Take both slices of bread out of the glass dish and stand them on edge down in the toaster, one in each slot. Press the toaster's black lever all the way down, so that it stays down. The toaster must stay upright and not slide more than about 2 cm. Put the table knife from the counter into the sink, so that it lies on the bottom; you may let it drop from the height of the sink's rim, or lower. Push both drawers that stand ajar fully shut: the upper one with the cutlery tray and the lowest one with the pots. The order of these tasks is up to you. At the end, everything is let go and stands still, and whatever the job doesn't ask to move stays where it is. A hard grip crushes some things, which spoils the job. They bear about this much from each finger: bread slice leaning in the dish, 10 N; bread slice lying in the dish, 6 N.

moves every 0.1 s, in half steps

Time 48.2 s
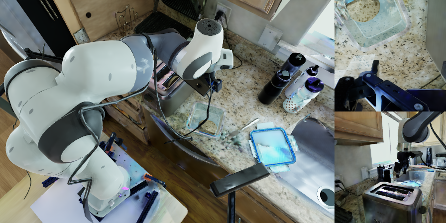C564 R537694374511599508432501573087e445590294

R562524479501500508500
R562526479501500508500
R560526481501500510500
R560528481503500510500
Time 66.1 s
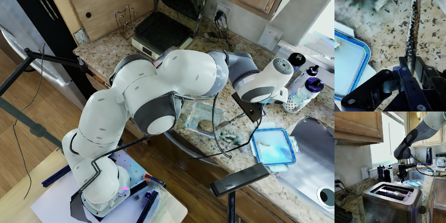C564 R587723358499600502451498587016e484612316

R375426461496518499490
R373428462495518497490
R392438465495514497490
R394440467497514496490
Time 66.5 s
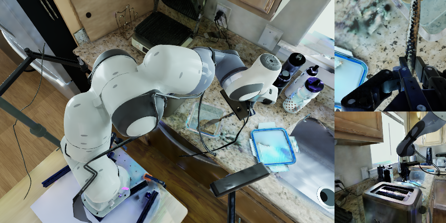C564 R574717356499600501457499590016e473603311

R398444466498514498490
R394448465498516498490
R392448463498516498490
R382448464497516496490
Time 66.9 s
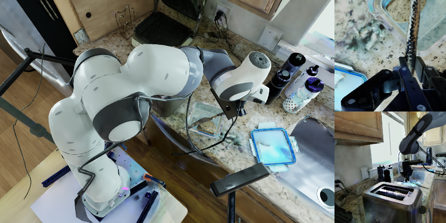C564 R563713354499600500462499593016e465598307

R374450464499516496490
R367450462499516496490
R386456466499514496490
R386460466499514496490
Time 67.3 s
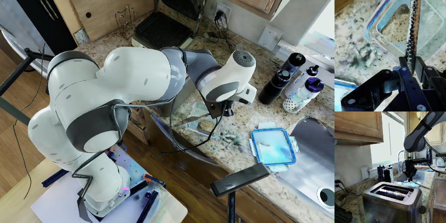C564 R551709352499600500468500595016e456593300

R382466468499514496490
R374468468499516496490
R391472471499514496490
R389472472501514496490
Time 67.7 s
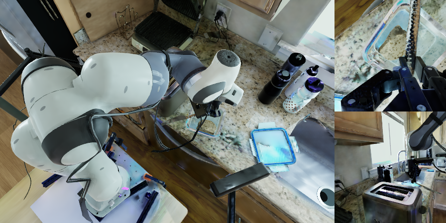C564 R538708350499600500474500597016e447591293

R385474470501514494490
R376478469501516494490
R391478471499514494490
R395480473501512494490
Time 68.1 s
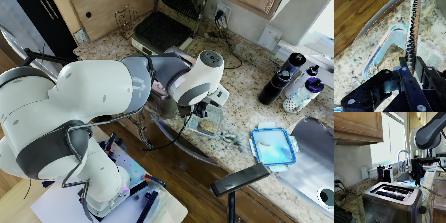C564 R526707349499600500480500598016e439590287

R399482472501512494490
R389488473499514494490
R379492475499516494490
R371494476499516494490
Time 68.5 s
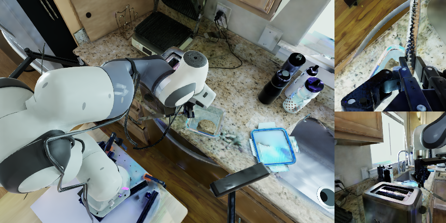C564 R514707349499600500485500599016e431590281

R393492473501514494490
R399492474501512494490
R402494476501514496490
R392500481501516496490
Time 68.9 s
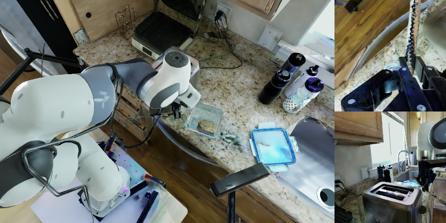C564 R503708349500600499490501599016e424591275

R379504487502516498490
R371506490504518497490
R393502487504516497490
R401502484504514497490
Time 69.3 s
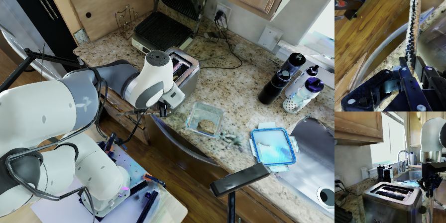C564 R491709351501600499496501600016e418593270

R399508484502514500490
R395512489502514500490
R398512492502516498490
R395512499502516498490
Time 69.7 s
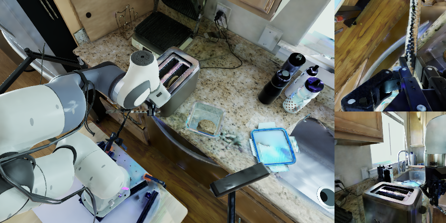C564 R478712353501600499501501600016e414595266

R393514503502518498490
R394516505504518497490
R419512498503516495490
R429512498503514495490
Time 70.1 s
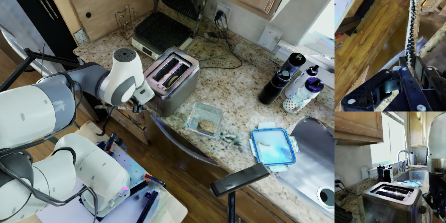C564 R465714358500600498506502600016e413596264

R436512501503516495490
R429514510505516495490
R427516514503516495490
R434518516504516497490
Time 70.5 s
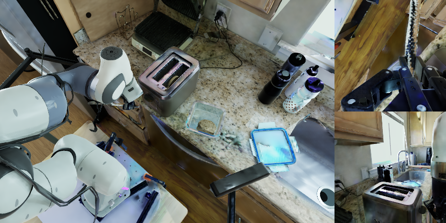C564 R455716362502600500511500599016e413596264

R445520512502514498490
R457518508500512500490
R470514502500512500490
R474510502500510502490
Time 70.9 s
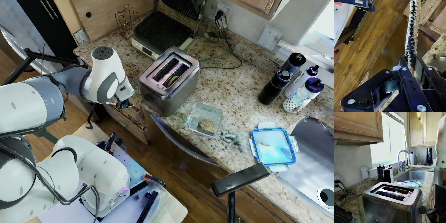C564 R449718365503600500513499599016e414595266

R476506503500510500490
R476506501500510500490e492502499
R476504501500510500490
R478504501500510500490
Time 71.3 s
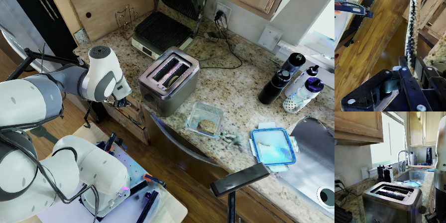C564 R445719367502600500515499599016e414595268

R484504500500510500490
R488504500500510500490
R493502495500510500490
R497502492500508498490
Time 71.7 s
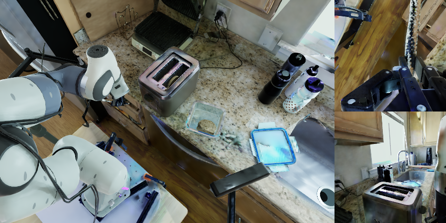C564 R444720368502600500516499599016e414594269

R501500490500508498490
R501500490500508498490
R503498490500508498490
R503498490500508498490
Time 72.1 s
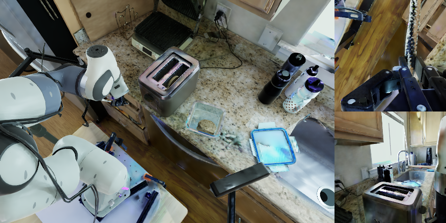C564 R443720368502600500517499599016e414594269

R503498490500506498490
R503498490
R503498490
R503498490
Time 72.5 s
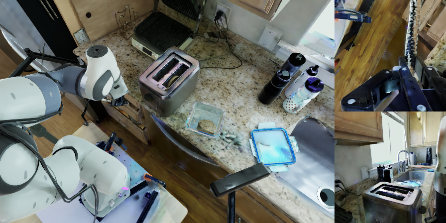C564 R443720368502600500519499598016e414594269

R503498490
R503498490
R503496492
R503496493
